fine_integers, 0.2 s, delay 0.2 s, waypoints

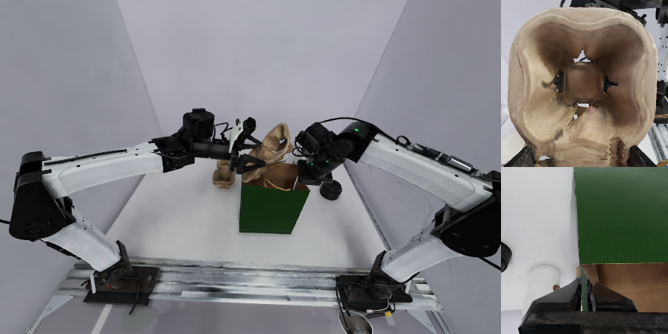R 248 -169 252, 36 14 -92, -6 99 13, 4. L 241 -17 369, 14 -97 -19, -98 -11 -16, 71. Camera -177 12 696, 74 0 -67, 3 -100 3
24848,-16903,25157,-524,27580,1901,426,24066,-1681,36897,13762,-14054,13103,7112

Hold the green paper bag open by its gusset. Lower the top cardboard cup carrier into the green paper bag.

24820,-16458,25241,-738,27606,2224,268,24427,-1647,32945,14860,-14536,12330,6704
